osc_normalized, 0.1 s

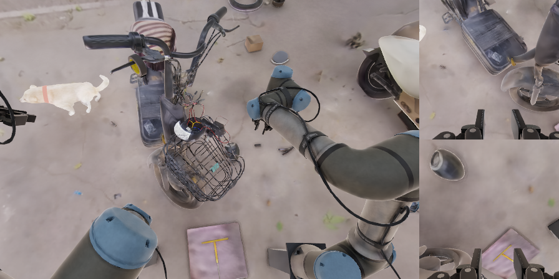R 576 -218 554, -31 8 -95, -59 -80 12, 37. L 394 560 942, 42 -17 -89, -37 -93 0, 32. Camera 77 21 1467, 43 1 -90, 2 -100 0

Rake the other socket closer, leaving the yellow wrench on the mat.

[0.180, -0.022, -0.281, -0.043, -0.037, -0.115, 0.15, 0.000, 0.000, 0.000, 0.000, 0.000, 0.000, 0.28]
